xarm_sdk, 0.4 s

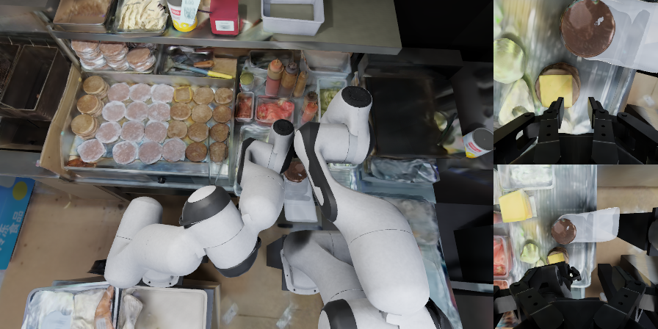R 326 -272 458, 0 1 -100, -100 0 0, 85. L 378 -159 187, -1 -4 -100, -97 -22 1, 30. Camera -40 -33 1313, 33 0 -94, 5 -100 2
right.set_servo_cartesian([326.2, -272.4, 458.4, -180.0, 0.6, -90.1])
right.set_gripper_position(850)
left.set_servo_cartesian([378.4, -158.7, 186.9, 179.2, -1.9, -77.1])
left.set_gripper_position(302)

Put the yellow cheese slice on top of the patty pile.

left.set_servo_cartesian([372.1, -144.1, 185.9, 179.8, 0.2, -77.4])
left.set_gripper_position(304)
